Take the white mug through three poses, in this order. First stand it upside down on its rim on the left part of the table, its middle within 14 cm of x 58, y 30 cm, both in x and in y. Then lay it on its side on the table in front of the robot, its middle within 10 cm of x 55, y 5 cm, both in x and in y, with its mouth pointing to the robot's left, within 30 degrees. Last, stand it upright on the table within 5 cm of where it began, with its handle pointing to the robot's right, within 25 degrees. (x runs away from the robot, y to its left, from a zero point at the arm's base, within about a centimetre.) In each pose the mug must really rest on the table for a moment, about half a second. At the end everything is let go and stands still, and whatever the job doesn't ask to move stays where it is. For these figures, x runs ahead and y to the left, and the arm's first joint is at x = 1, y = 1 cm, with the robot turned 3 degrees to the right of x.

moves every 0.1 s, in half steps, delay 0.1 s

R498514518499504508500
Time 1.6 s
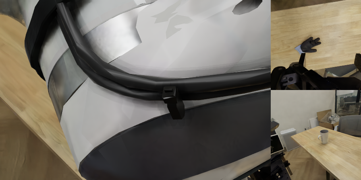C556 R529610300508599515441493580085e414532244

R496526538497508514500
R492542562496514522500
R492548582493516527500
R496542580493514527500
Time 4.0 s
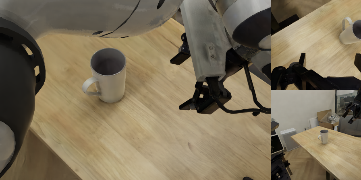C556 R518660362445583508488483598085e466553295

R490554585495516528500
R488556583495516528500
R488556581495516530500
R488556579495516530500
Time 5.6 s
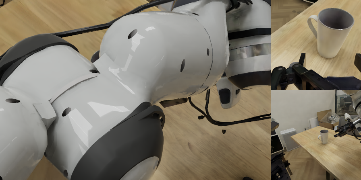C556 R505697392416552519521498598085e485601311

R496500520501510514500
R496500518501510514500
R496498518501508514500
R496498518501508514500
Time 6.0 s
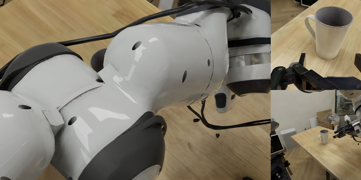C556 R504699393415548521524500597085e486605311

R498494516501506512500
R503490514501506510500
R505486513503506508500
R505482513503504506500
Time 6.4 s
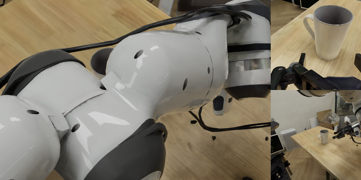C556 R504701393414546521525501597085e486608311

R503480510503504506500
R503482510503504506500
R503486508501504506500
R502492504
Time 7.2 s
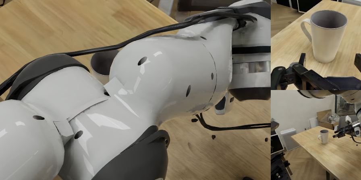C556 R504699394413543524527500596085e487609310

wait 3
R483510506
R469520513
R452530521500496498500
R443540527
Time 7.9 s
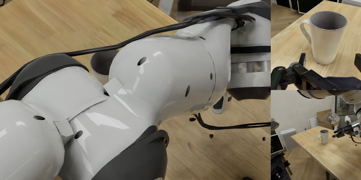C556 R502699396412542523526501597085e486609311

R441544528498496496500
R443542525
R448538519
R454532514
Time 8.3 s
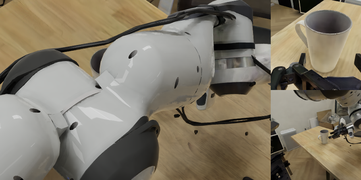C556 R493705400412542521524502597085e484610314

R459528508
R461524504
R464522502
R464518500
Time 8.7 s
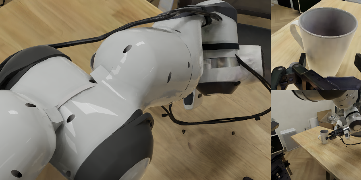C556 R488708402412542521525503597085e482611315

R464516500503498494500
R464514502503498494500
R470510501503498494500
R474508499505498494500
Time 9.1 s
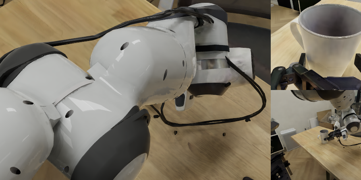C556 R483711403412542521524503597085e481611316

R482504494505500494500
R487502491505500494500
R493498485503500494500
R496494481503498494500
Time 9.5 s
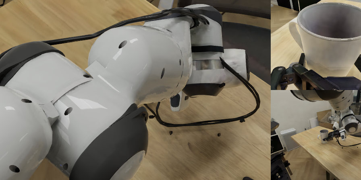C556 R482712403411541521525503597085e481610317

R498494484503498494460
R498494484503498494460
R498496484503498494460
R498496484503498494460
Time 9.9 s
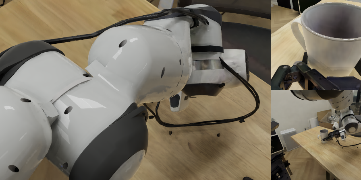C556 R482712403411541521525503597076e481610317

R498496484503498494460
R498496484503498494460
R496496483
R492496483
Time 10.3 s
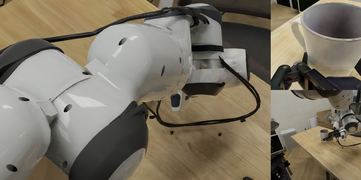C556 R483712403413544522525500597076e481608317

R485496484
R485498490
R490494495
R498486500
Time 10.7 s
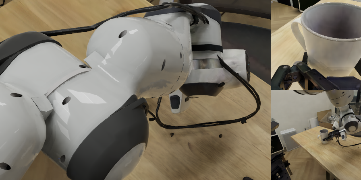C556 R481711401412543521524501597076e481605316

R502472502
R502460502
R502466502
R500476500
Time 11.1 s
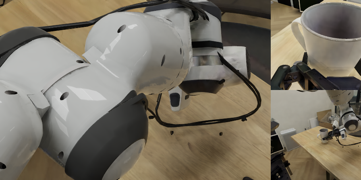C556 R482707401413544521524500597076e480602316

R500488500
hold
hold
hold
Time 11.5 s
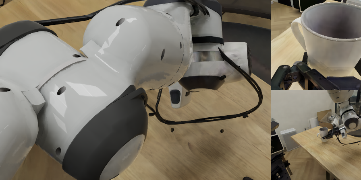C556 R481706401413544521524500597076e480600316

hold
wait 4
R502500504
R504502504
R502502502
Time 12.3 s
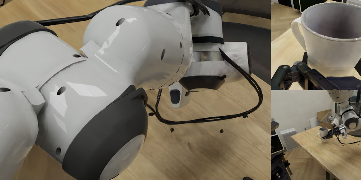C556 R481705401412543521524501597076e480600316

R502504502
R500506502
R500506500
hold
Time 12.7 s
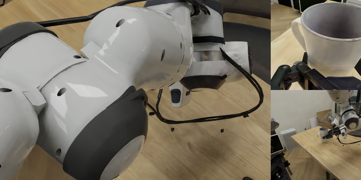C556 R482705401412543521524501597076e480601316

hold
hold
R498492498495500487490
R496488496490500477490
R495488489484500462490
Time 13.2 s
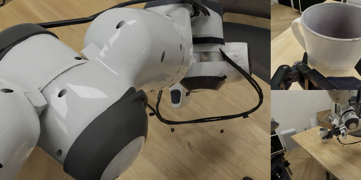C556 R482706402413545521524501597076e479599317

R488484481478498454490
R483482468475496447490
R482482460475494445490
R484486454475494445490
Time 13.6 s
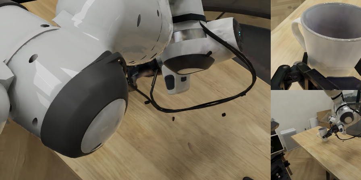C556 R482706404425565516525505597076e471589320

R487490450475496445490
R491494449475496445490
R493494449475496445490
R495494451475496445490
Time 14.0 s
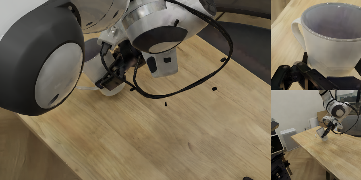C556 R480707401444583505526511596076e460578323

R497492453477496445490
R496492455477496444490
R498490456479494444490
R500490458479494446490
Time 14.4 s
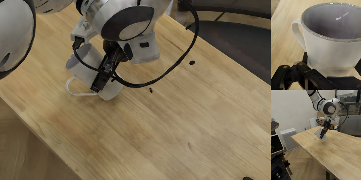C556 R478708398467594493529517594076e448572325

R500488460479494446490
R502490462481494446490
R504490464481494446490
R503494466481492446490
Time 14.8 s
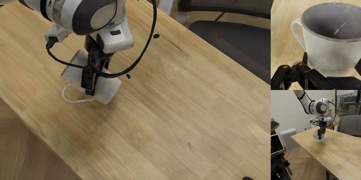C556 R477709395492598481533521592076e435570328

R505496468481492448490
R509508473481492446490
R512518477481490446490
R516526481486490460490
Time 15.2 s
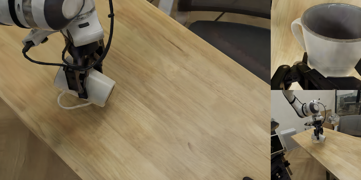C556 R475710392516594470538522590076e423572330

R519526486492492475490
R527516493497492486490
R534508499499492490490
R534504501501492492490
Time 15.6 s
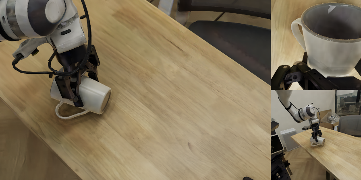C556 R474715390523591467539523589076e417576332

R528502503501492494490
R522508502503492494490
R522510502503492494490
R522508502502492496490
